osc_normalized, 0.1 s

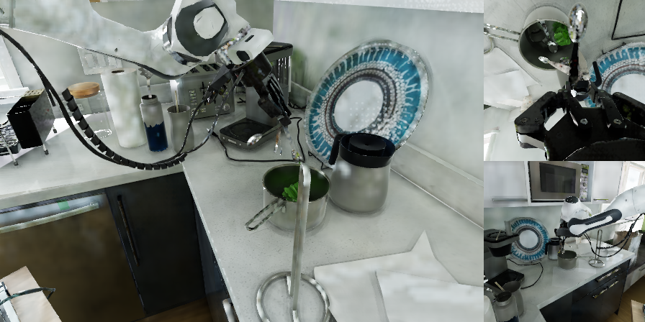R 695 -205 258, 38 -41 -83, 84 53 12, 36. Camera 143 -567 531, 63 58 -52, 67 -75 -2

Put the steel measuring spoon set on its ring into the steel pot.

[0.010, -0.046, -0.019, -0.017, -0.015, -0.003, 1.00]
